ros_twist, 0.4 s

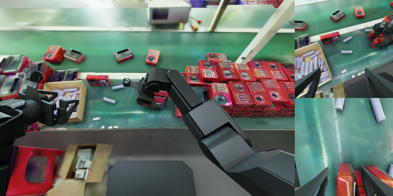R 529 55 64, 8 36 -93, 99 -12 3, 57. L 420 281 242, 73 -25 -64, -34 -94 -1, 77. Base. Camera 218 24 597, 50 0 -86, 0 -100 0

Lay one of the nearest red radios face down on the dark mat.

right_twist: {linear: {x: -0.001, y: -0.011, z: -0.006}, angular: {x: -0.04, y: -0.01, z: 0.01}}
right_gripper: {position: 0.058}
left_twist: {linear: {x: 0.000, y: 0.000, z: 0.000}, angular: {x: 0.00, y: 0.00, z: 0.00}}
left_gripper: {position: 0.078}
cmd_vel: {linear: {x: 0.000, y: 0.000}, angular: {z: 0.000}}
